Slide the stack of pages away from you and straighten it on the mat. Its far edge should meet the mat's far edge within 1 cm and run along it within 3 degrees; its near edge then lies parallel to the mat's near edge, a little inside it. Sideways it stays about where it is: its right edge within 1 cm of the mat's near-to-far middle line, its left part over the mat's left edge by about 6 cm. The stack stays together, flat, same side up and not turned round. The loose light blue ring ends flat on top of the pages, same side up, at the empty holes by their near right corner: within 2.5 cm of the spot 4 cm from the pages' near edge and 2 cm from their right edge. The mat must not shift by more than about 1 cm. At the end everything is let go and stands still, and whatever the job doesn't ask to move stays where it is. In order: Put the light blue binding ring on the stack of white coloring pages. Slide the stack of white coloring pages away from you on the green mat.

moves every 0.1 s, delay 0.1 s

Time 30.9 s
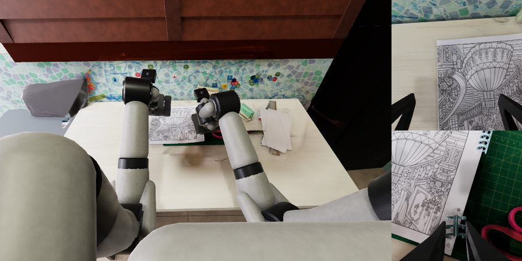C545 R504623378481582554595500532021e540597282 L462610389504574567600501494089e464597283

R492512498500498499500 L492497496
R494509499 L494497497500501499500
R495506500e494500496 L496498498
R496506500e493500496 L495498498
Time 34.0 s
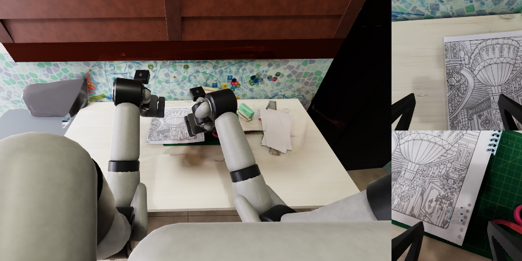C545 R501618374479582554594501535075e539597281 L458610387505574567600500493089e461597282

R510484491500501498508
R508490498
R503497499
R503499499 L499502499
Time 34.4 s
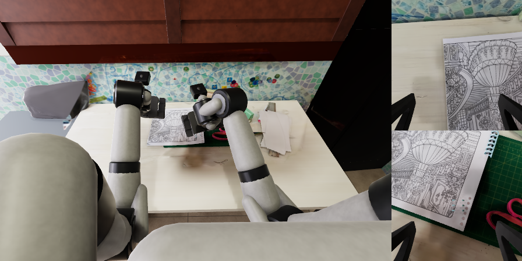C545 R502614371479581555594500535088e542598281 L458611388505574567600499493089e461598281

R502500499 L499502499
R503500499
R502501500
hold
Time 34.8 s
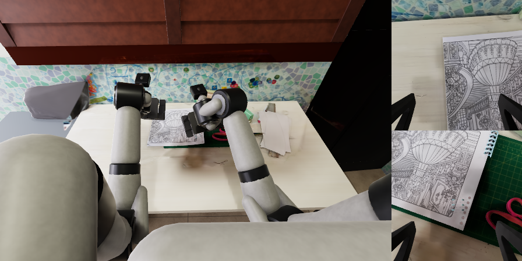C545 R502615371479581554594500535088e542598281 L458612387505574567600499493089e461598281

hold
hold
hold
hold
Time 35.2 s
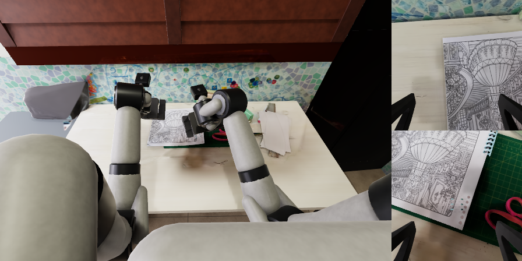C545 R503615371480582554594500535088e542598281 L458612388505574567600499493089e461598281

hold
hold
hold
hold
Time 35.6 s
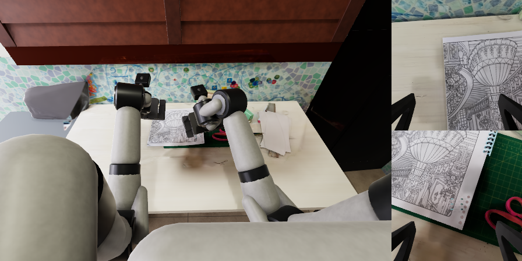C545 R503615371480582554594500535088e542598281 L458612387505574567600499493089e461598281

hold
hold
hold
hold
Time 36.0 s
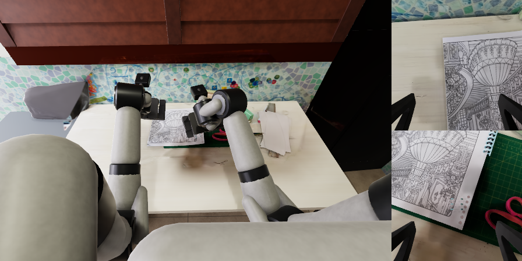C545 R503615371480582554594500535088e542598281 L458612387505574567600499493089e461598281

hold
hold
hold
hold
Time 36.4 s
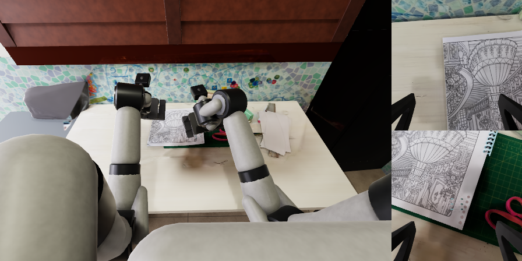C545 R503615371480582554594500535088e542598281 L458612387505574567600499493089e461598281

done
